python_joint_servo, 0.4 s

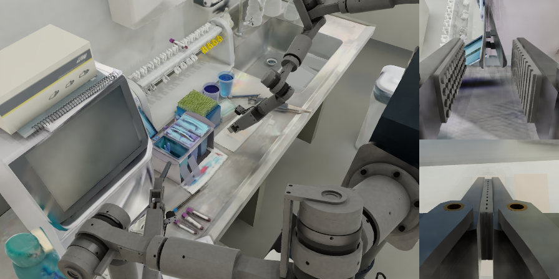R joints -27 82 9 -92 27 84 106, 480 -146 28, 57 -5 -82, -9 -100 -1, 0. L joints 17 64 74 -82 70 100 -91, 483 243 112, 59 -81 -1, 0 1 -100, 31. Camera 15 649 961, 39 -55 -73, -82 -58 0
right.servo_j([-0.470, 1.434, 0.162, -1.604, 0.477, 1.467, 1.847])
right.gripper.move(0.000)
left.servo_j([0.289, 1.110, 1.288, -1.435, 1.226, 1.737, -1.586])
left.gripper.move(0.031)

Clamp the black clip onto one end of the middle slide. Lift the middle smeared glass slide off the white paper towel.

right.servo_j([-0.474, 1.443, 0.158, -1.600, 0.471, 1.473, 1.849])
left.servo_j([0.285, 1.115, 1.285, -1.434, 1.220, 1.731, -1.587])
left.gripper.move(0.026)
